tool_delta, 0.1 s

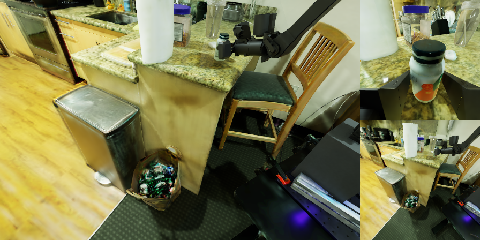R 197 258 757, -56 29 78, 81 0 58, 47. Camera 329, 3 67 74, 100 -5 0

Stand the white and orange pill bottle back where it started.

R498498496500500500489
